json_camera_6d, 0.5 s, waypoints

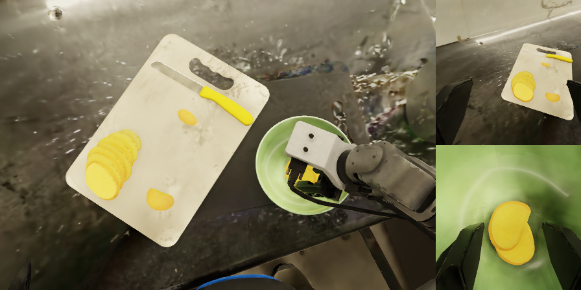R 134 36 815, -44 6 90, 40 -88 25, 50. L -253 125 594, 27 -81 52, 96 24 -12, 82. Camera 842, 0 -25 -97
{"right": {"position": [0.134, 0.036, 0.815], "rotation": [-0.808, -0.466, -0.362, 0.398, -0.883, 0.248], "gripper": 0.050}, "left": {"position": [-0.253, 0.125, 0.594], "rotation": [0.033, -0.533, -0.845, 0.963, 0.242, -0.116], "gripper": 0.082}}

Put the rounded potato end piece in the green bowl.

{"right": {"position": [0.076, 0.027, 0.747], "rotation": [-0.656, -0.420, -0.627, 0.336, -0.906, 0.256], "gripper": 0.051}, "left": {"position": [-0.252, 0.125, 0.595], "rotation": [0.033, -0.533, -0.845, 0.963, 0.243, -0.115], "gripper": 0.082}}
